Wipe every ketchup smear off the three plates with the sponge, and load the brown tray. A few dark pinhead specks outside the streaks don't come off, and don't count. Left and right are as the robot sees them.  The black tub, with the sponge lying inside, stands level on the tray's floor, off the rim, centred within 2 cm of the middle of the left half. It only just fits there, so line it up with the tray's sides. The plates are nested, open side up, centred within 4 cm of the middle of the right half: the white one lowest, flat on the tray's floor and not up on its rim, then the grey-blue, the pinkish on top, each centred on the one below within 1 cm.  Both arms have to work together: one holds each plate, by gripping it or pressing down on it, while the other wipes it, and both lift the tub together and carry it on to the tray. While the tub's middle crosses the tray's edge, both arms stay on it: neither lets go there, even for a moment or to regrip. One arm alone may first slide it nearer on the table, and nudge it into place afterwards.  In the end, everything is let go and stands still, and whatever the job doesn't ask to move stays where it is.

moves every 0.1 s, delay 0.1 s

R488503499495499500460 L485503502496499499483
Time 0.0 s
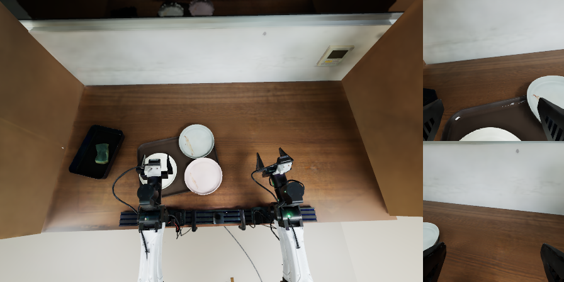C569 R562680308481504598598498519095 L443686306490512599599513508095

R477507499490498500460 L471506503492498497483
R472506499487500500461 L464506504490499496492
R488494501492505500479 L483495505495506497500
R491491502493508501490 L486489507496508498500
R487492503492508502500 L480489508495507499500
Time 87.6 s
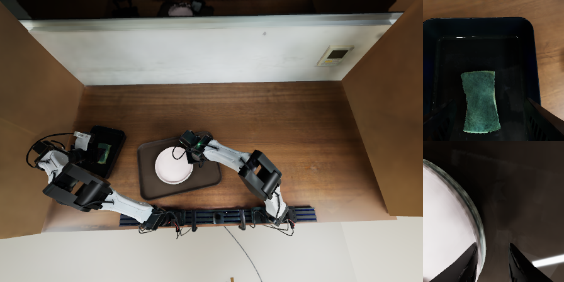C569 R483723311475597507594522526030 L368708319511582556597503477069

R534496509 L537494495502500510500
R533496508 L535496495502499510500
R536497509 L520493497502499508500
R536497509 L506490499501498505500
R534497508 L496489501501498504500
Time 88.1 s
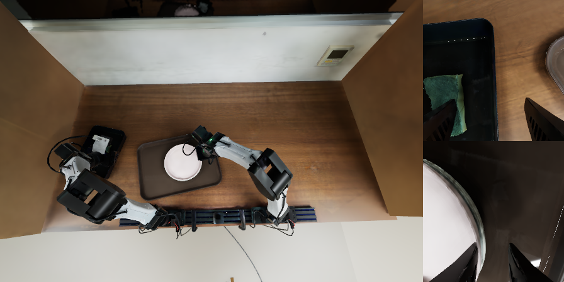C569 R493722314475597507594523526030 L381710317506583556596510475069

R529497506 L495489501502498504500
R525497504 L496488502502499504500
R522497503 L496488502502499504500
R521498502 L497489502502500504500
R516498501 L497493502502500503500
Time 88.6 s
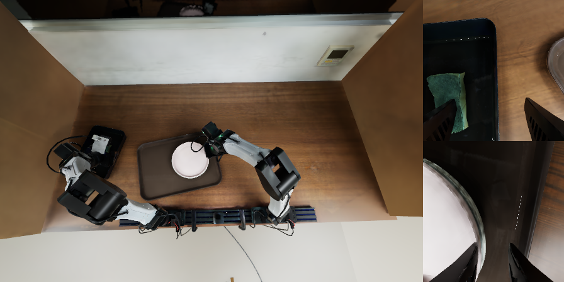C569 R501722317475596507594523527030 L381709317503582556597512477069

R515498500 L499497501
R516498500
R518498501
R518498502
R516498501
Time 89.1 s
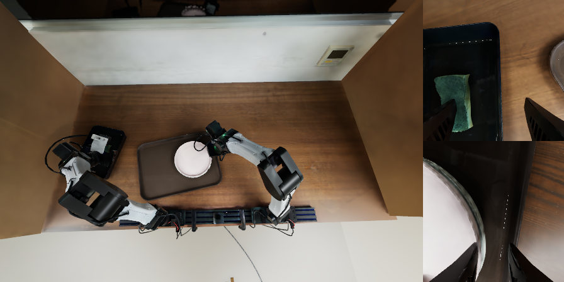C569 R505722318474596507593523527030 L380707318502582557596514477069

R513498499
R511497498
R510498498
R510498498
R510498498
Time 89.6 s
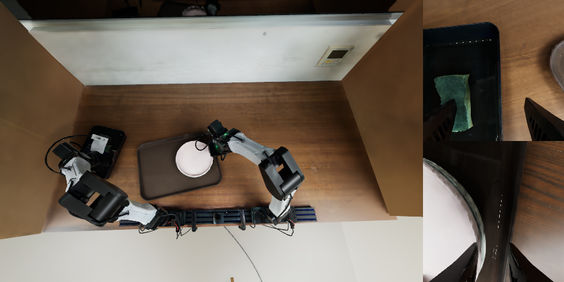C569 R506722319474596507593523528030 L380707317502582558596514477069

R510498498
R507498499
R504498500
R502499501
R501499501
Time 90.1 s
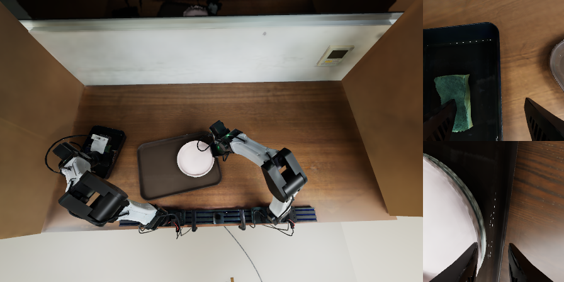C569 R508722318474596507593523528030 L380707317502582558596514477069

hold
hold
hold
hold
hold
